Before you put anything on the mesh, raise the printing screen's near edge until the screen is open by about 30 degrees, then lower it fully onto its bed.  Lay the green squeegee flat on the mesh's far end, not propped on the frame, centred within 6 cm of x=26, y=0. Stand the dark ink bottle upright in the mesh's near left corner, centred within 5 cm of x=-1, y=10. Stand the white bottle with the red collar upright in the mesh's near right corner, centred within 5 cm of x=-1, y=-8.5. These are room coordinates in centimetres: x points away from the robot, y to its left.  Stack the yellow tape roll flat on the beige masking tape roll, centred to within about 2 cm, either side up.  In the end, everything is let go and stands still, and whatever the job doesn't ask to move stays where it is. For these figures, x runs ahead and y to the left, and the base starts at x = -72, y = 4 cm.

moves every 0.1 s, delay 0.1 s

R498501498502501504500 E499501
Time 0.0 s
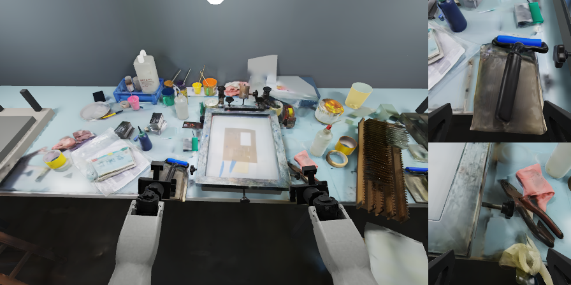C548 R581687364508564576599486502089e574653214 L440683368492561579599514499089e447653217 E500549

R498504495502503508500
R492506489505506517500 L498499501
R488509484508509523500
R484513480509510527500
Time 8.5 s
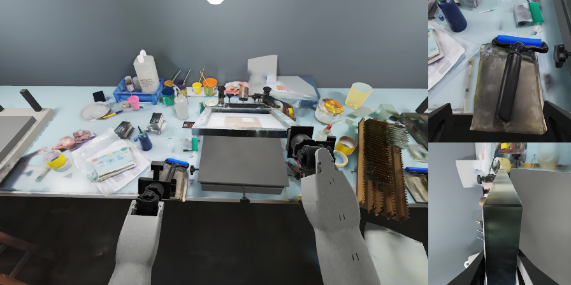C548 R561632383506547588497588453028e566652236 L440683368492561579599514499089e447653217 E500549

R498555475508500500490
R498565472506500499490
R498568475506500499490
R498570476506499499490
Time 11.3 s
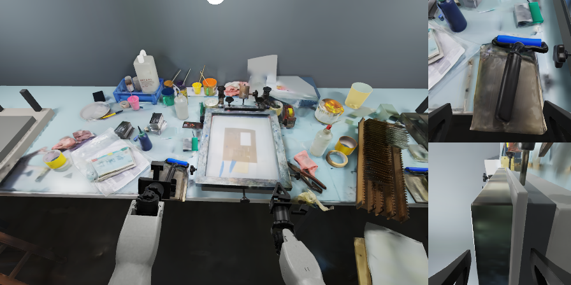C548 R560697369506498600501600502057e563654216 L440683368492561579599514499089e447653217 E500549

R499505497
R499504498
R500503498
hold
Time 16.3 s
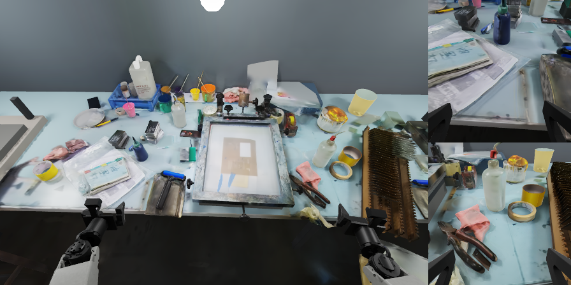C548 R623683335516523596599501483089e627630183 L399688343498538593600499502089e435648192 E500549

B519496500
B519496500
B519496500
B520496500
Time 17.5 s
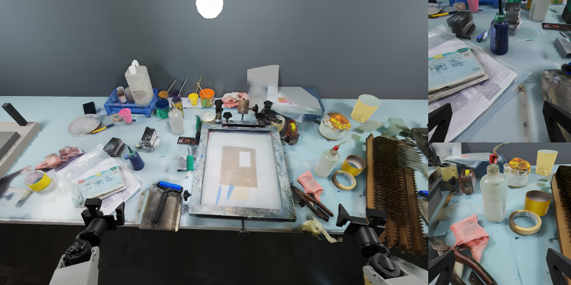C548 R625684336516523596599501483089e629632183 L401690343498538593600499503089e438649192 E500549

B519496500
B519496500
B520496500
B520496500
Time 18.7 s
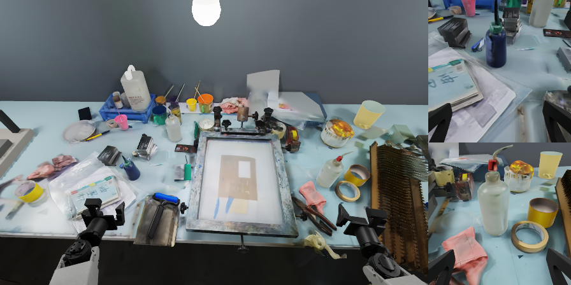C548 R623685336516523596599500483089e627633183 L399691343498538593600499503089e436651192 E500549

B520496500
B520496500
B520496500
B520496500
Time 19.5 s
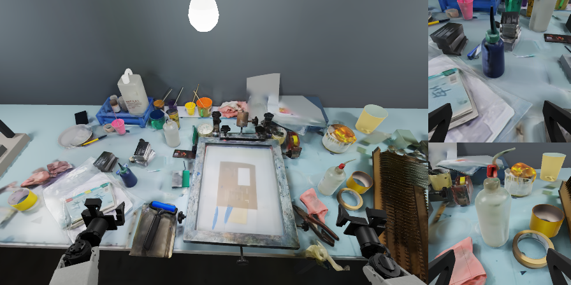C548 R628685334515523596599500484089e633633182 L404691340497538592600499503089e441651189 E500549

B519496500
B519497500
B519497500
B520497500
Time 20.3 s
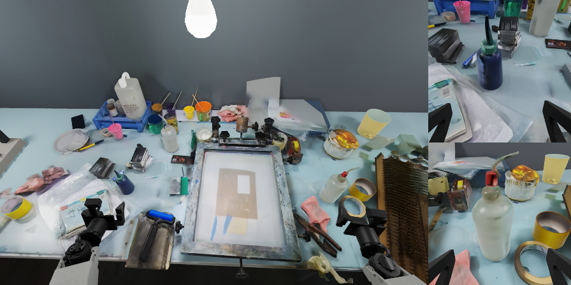C548 R623686335516523596599500484089e627634182 L399692342498538592600499503089e435651191 E500549

B514497500
B509497500
B505498500
hold
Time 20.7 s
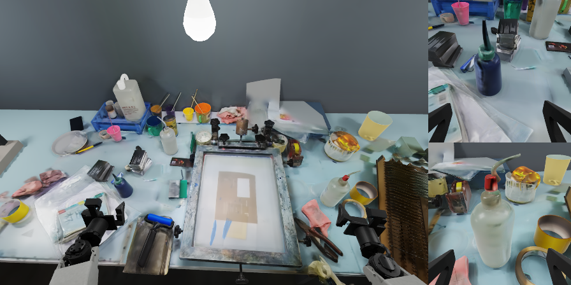C548 R626685336517523596599500483089e628632183 L402690344498538593600499502089e437650192 E500549

hold
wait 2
R500505507 L497505508
R500511513 L495510517
R499521526 L490519532
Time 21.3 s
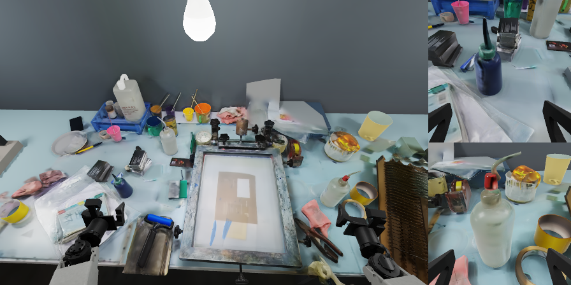C548 R626687336517523596599500483089e628633184 L400692344498538592600499502089e436650195 E500549

R498523537 L490520545
R498521539 L488521549501499501500
R501515537503501500500 L487520547
R503512532 L492518540
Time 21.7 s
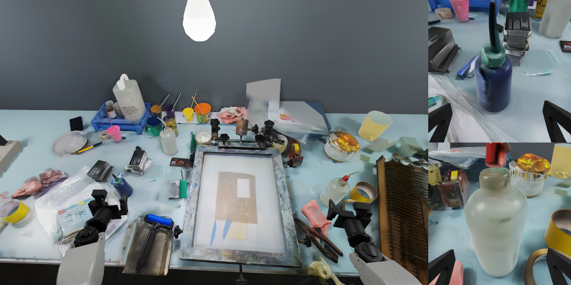C548 R625697347517524596599499483089e623639196 L397702360498538593600499503089e435651211 E500549

R504511529 L496517533
R503508524 L498513527
R503506521 L500512523
R501504515 L499509516
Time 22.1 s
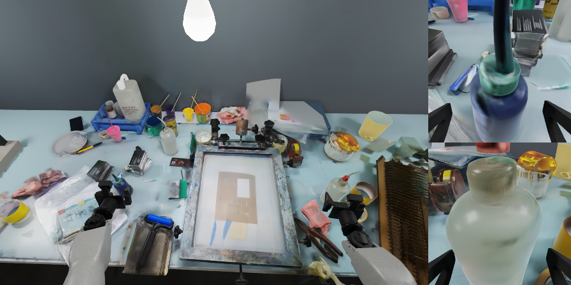C548 R627701357517523596598499482089e619643206 L395708372497537593600499503089e434650226 E500549

R500503510 L500506511
R499501505 L500502505
R499500502 L500501502
hold
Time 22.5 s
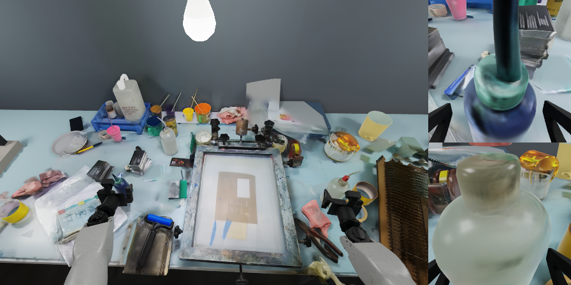C548 R628703360518523596598499482089e618643210 L395710375497537593600499504089e434649231 E500549

hold
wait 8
R500500500500500500460 L501500500500500500460
R500501499500500500460 L501500500500500500460
R500501500500500500460 L500501500500500500460
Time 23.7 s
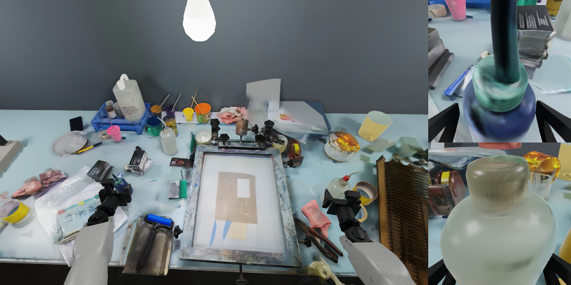C548 R627702361517522596598500483077e618643210 L395710375497538593600499503065e434649231 E500549

R500501499499500500460 L500500500500500500460
R501500500499501500460 L500500500500500500460
R500500500500500500460 L500500500500500500460
L500500500500500499460
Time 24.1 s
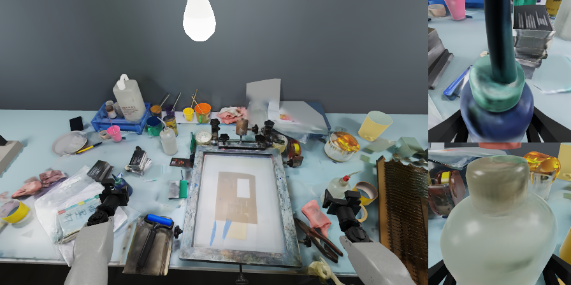C548 R627702361517522596598500483076e618643210 L395710375497538593600499503051e434649231 E500549

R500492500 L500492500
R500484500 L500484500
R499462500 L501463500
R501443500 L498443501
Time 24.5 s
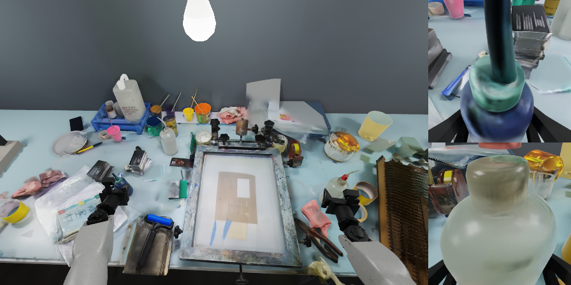C548 R625700360516525595599500483076e619643209 L396708375498540592600499503050e434649230 E500549

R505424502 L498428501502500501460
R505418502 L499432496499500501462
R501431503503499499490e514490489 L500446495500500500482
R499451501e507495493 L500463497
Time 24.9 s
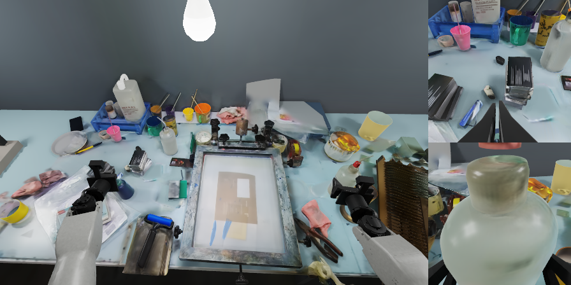C548 R626675360517525595599500483076e626638203 L396679377498536593600500502002e431650224 E500549

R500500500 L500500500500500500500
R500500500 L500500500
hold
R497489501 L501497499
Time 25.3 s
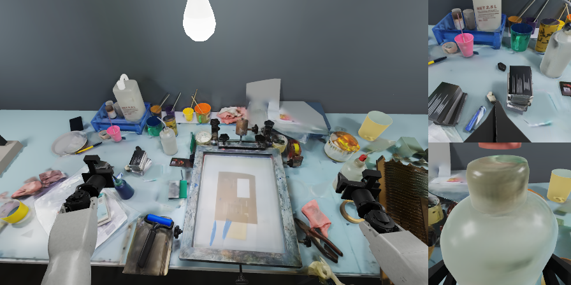C548 R626671360517526595598499483076e627637202 L395675376497537593600501503000e430649223 E500549

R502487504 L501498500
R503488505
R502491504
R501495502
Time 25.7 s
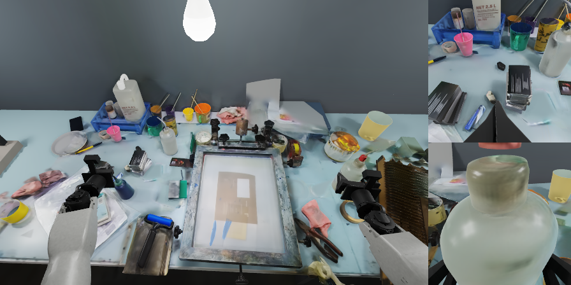C548 R626669360517525595599500483076e628637201 L395674376498537593600501502000e430649223 E500549

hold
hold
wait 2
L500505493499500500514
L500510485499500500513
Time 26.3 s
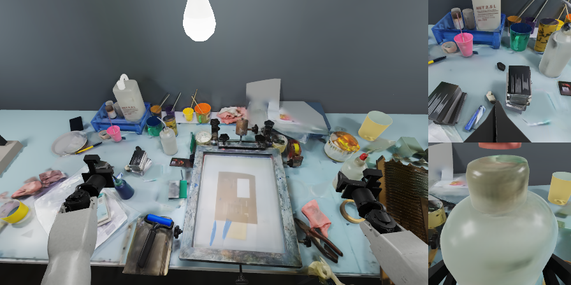C548 R626668360517524596599500483076e628637201 L395674376498537593600500502001e430649222 E500549

L501524466499500499540
L503536451499500499539
L505542446498500499540
L505541449497500499537
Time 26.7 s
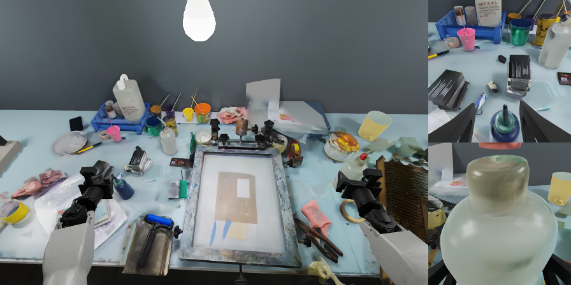C548 R626668360517524596599500483076e628637201 L395680364497536593600501503050e431650212 E500549

L503527465498500499534
L502515478499500500519
L502504493500500500507
L501500498
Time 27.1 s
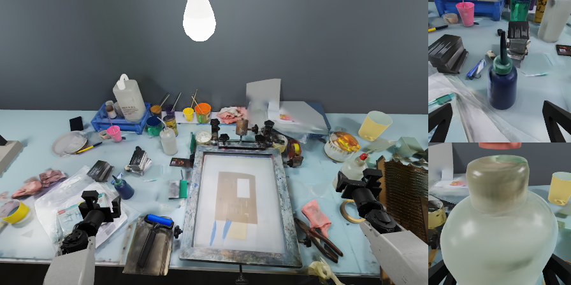C548 R626668360517524596599500483076e628637201 L396691351497539592600500503089e434650200 E500549

L500500500
hold
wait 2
L501510508
L502519516
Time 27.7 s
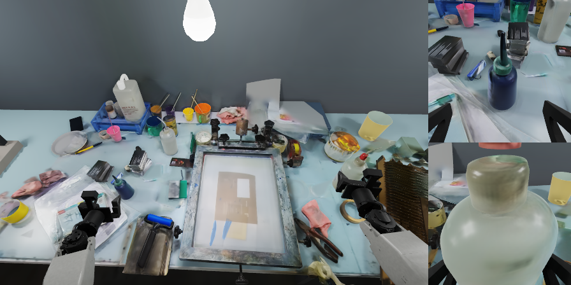C548 R626668360517524596599500483076e628637201 L395691351497538592600500503089e434650202 E500549

L504531529
L505538537
L503533538
L502525535
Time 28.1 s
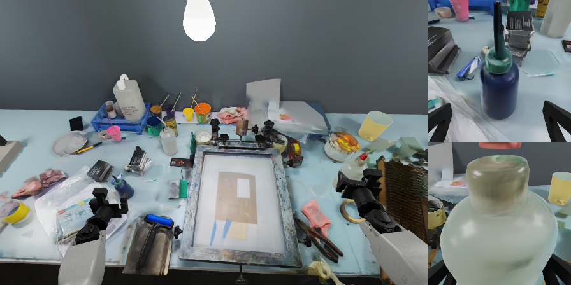C548 R626668360517524596599500483076e628637201 L397704361498539592600499503089e435651213 E500549

L500518530
L499515527
L499511519
L500508512
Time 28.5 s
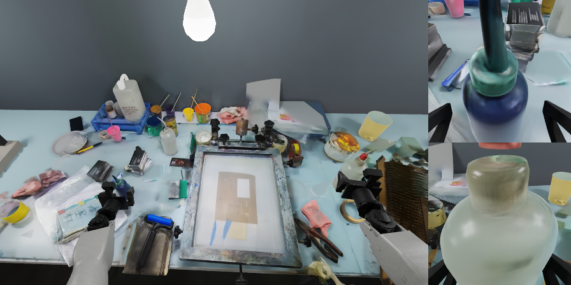C548 R626668360517524596599500483076e628637201 L397711372498538592600499503089e435650227 E500549

L500503506
L501502502
L500503499
L500503499
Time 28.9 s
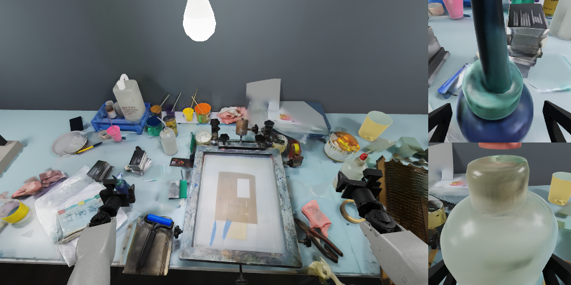C548 R626668360517524596599500483076e628637201 L397711375497538593600499503089e436650231 E500549

hold
hold
hold
hold
L500500500501500500460
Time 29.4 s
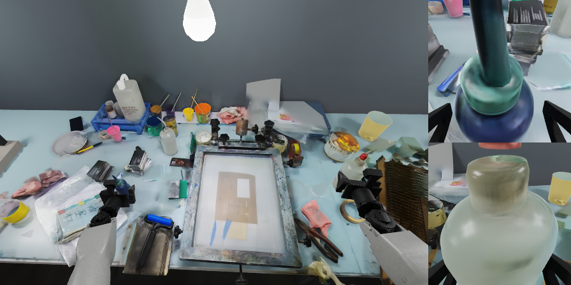C548 R626668360517524596599500483076e628637201 L397712375497538592600499503089e436650231 E500549

L500500500501500500460
L500500500500500500460
L500500500500500500460
L500499500500500500460
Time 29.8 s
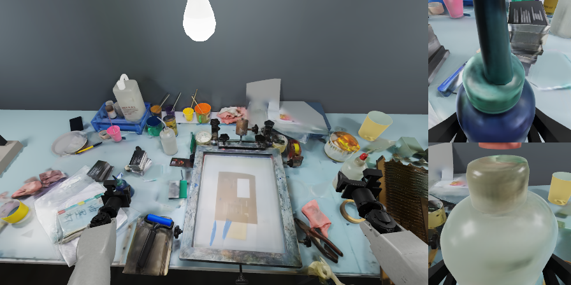C548 R626668360517524596599500483076e628637201 L397712374497537593600499503051e436650231 E500549

L500500500500500500460
L500500500500500500460
L500490500
L500481500
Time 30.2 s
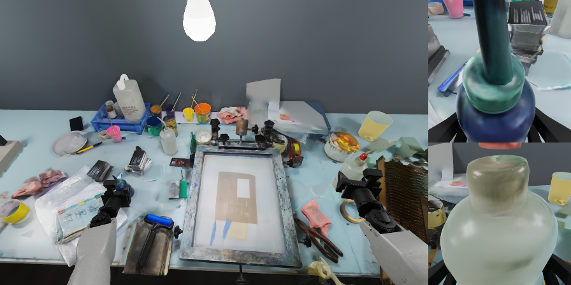C548 R626668360517524596599500483076e628637201 L397712374497538592600499503051e436650230 E500549

L500471500
L498464501
L498474502
L498485503
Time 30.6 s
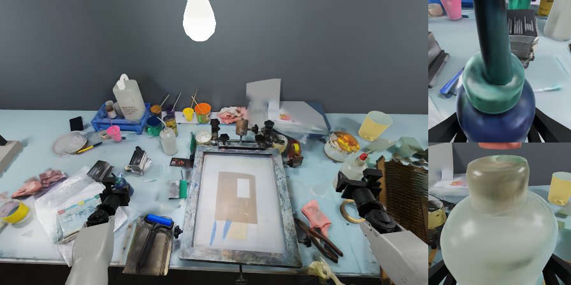C548 R626668360517524596599500483076e628637201 L399705373498540592600499502051e435650226 E500549

L497495502
L498496501
L498496502
L498495502
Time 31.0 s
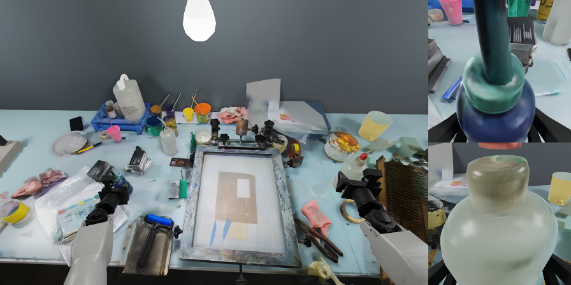C548 R626668360517524596599500483076e628637201 L399703373498540592600499502051e435650226 E500549

L498496502
L498496502
L499497501
L499497501
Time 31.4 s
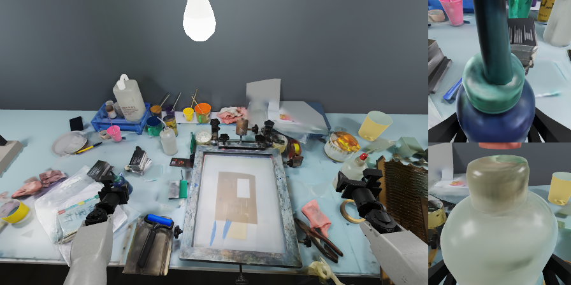C548 R626668360517524596599500483076e628637201 L398703373498539592600499503051e435650226 E500549

L500498501
hold
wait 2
R496496498 L501490499
R492492496 L502479499
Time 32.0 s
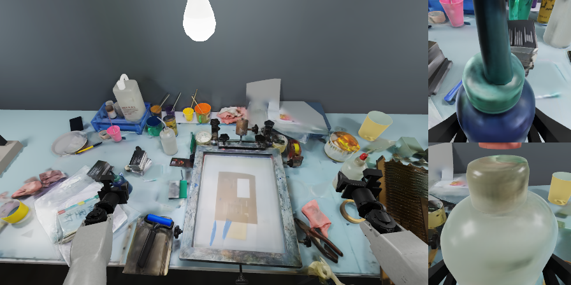C548 R626668360516524596599500483076e628637201 L398702374498539592600499503051e435650225 E500549

R478489490499498500490 L506456497
R469490484499496500490 L508440494
R455494478500492500490 L522443487501503500490
R447502474499490500490 L534457481501504500490
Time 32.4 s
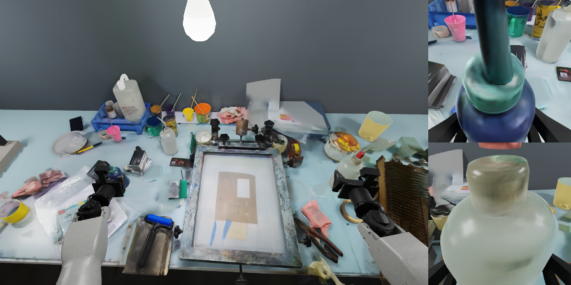C548 R617662357513522597599500487076e628637198 L401683373498538592600499503051e435651219 E500549

R446507471499490500490 L553484470499506500490
R445506472499490500490e491501479 L567504462498508500490
R445503473500490500490e490502480 L576515458498510499490
R447502473500491501490 L573512458498509499490
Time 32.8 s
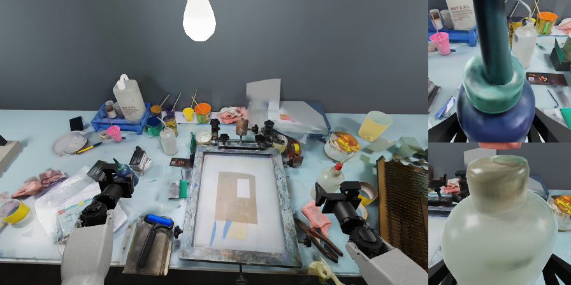C548 R596664346499523597600498501076e627635190 L420673363506537593600500494051e438652207 E500549

R446502474500491501490 L568507459499508500490
R447501474500491501490 L567503462499508500490
R446501474500491501490 L567502462499508500490
R445501473500490501490 L567504461499508500490
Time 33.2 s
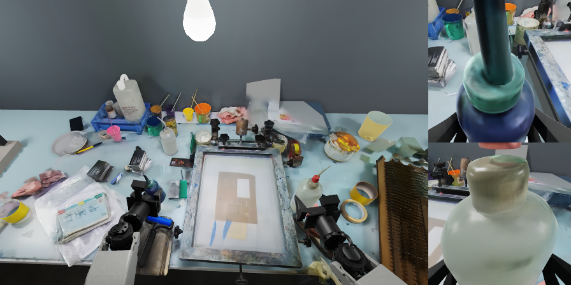C548 R575664335486523596599498514076e625635184 L448675348517538591598500481051e445651190 E500549

R445501474500490501490 L569505460499508499490
R447501474500491501490e486505489 L568505460499508499490
R450502476501491501490e484506490 L566504461499508500490
R451505477500492501490 L567502462500508500490
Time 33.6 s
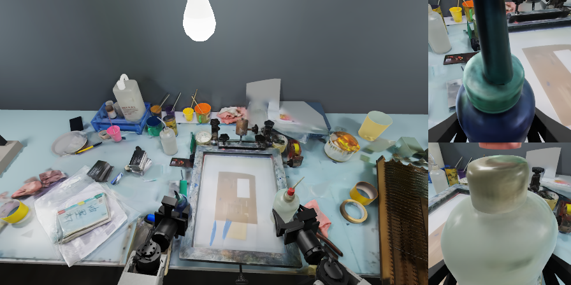C548 R554664326473522594596498528076e622636181 L475675333528538588595500470051e451648178 E500549

R468518485499495501490 L557508467500506500490
R484527494 L548516472499505499490
R495526499 L525528484499503500490
R501520503 L507535494
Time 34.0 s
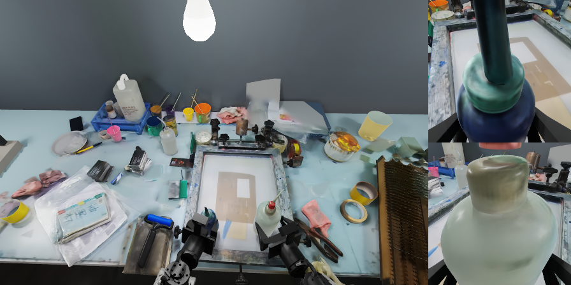C548 R542672319466523591594499535076e618638179 L497678322536537585592499461051e454646170 E500549

R498508503 L499527498
R496504502 L500515499
R496501501500499500516 L502503500500500500531
R496500500500499500516 L502502500500500500531
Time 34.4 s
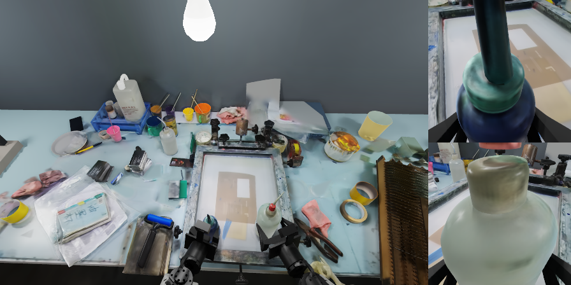C548 R543676320467523592594498534076e617639180 L497687321536538585592499461053e455646170 E500549

R497499501500500500514 L502502499499500500526
R498502500 L502504497498500500507
R498505498 L502504497
R498506498 L502506497
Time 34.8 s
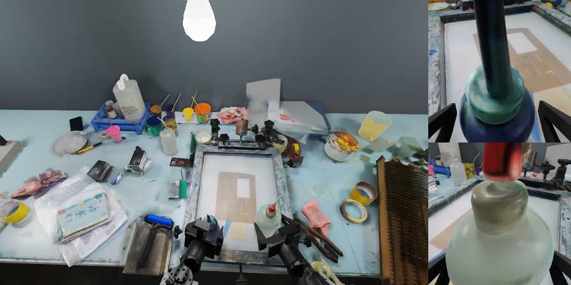C548 R543674321467521592594498534089e617639180 L497685321536537586592500461080e455646170 E500549

R499504499 L501505498
R499503499 L501503498
R499502499 L501502499
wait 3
R504499491 L497499493
R507497481 L494497486
R514494465 L487495469
R514498467 L490497475
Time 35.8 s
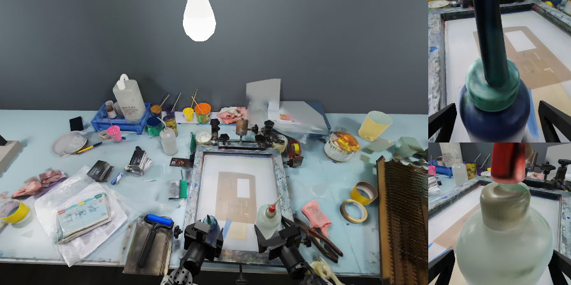C548 R543673317467521592594499534089e618637178 L496685318536537585592499462080e455645167 E500549

R518497464498501500500 L486497467
R513497472 L491498479
R535491483493507500478 L477494483496499500500
R558495490484513500478 L462495485492498500500
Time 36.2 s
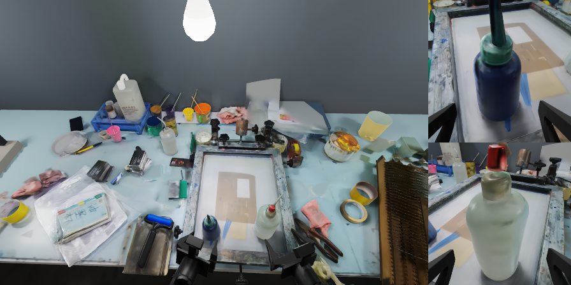C548 R550671306469524592595501532084e625629168 L492683308536539585592499462080e451639158 E500549

R572497503483515499476e515480485 L446492499489496501509
R566501510484513500489e509490494 L445492510486495501509
R560509522486512500495 L455497527486495500506
R558511533488510500500 L463498542488496500500
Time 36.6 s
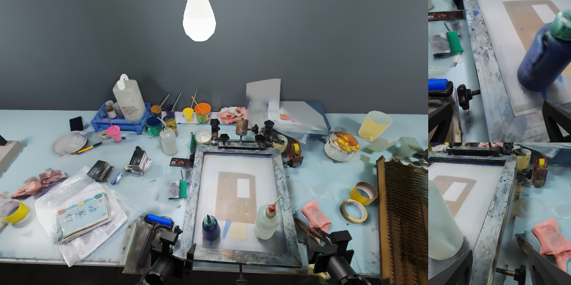C548 R578671308488545588599505511054e630623165 L471683308530555578595493469089e445639159 E500549

R560512541490509500500 L473499556489497500500
R563510544491510499500 L476504562488496500500
R561510543491510499500e498518536 L476507567487495500500e493525582
R561510544490510500500e497519540 L474508573485495500500e492521591
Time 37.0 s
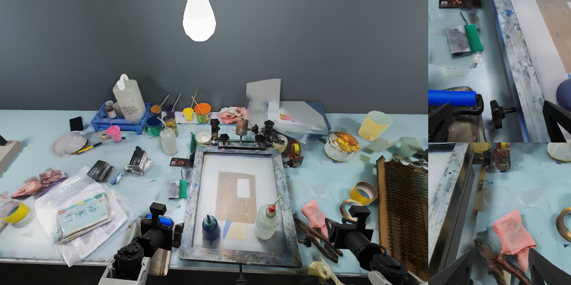C548 R602677322499559580600506496054e631627175 L462684324526566570596488475089e442647178 E500549

R562510544491510500500 L470508580484494500500e461510602
R561510545491510500500 L467508587482494500500e418489615
R563509545490510500500 L466513588482495501500e410478619
R565509546490510500500 L460519590481494503500e414469623
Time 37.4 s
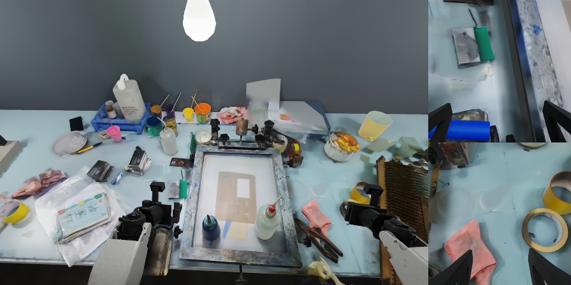C548 R625684337509571570598505482054e631633192 L459688341526574562597483480089e436650199 E500549

R562514548490510500500e507502563 L459530586481494504500e432468618
R560520549491510499500e506498567 L462540582482493504500e450469613
R549527546492508499500e503498565 L466546572484494504500e462471601
R538533543493507500500e498498562 L470549563487494504500e473473589
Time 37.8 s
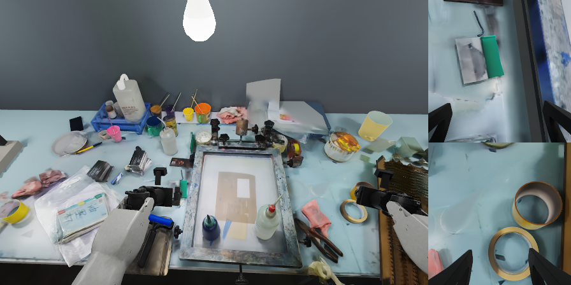C548 R645689351517578561596502471054e632634210 L457694356525580554597481484089e424647220 E500549

R528528534495506500500e498497550 L473542552490494504500e478475572
R518521527497504500500e499497538 L474533541493495504500e481478557
R510507517e500497521 L477519529496496503500e486483539
R505497509 L481506519499497502500e491490521
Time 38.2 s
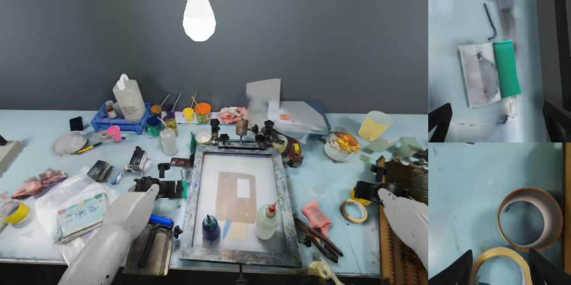C548 R653700360520582553594499466054e632634224 L454707367522586546598482488089e419642237 E500549

R500498503 L488497509
L497499501
L500502499
hold
